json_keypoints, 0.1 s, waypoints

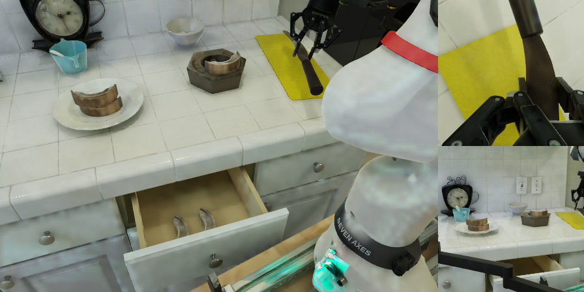R 442 -226 293, -10 39 -92, 69 69 22, 36. Camera -130 374 714, 62 -38 -69, -51 -86 1
{"arm": {"points": [453.0, -272.4, 403.4, 422.2, -244.9, 287.2, 461.0, -206.3, 299.6]}}

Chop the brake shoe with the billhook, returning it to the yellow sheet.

{"arm": {"points": [539.2, -286.3, 389.6, 502.7, -281.4, 275.0, 514.6, -265.2, 273.7]}}
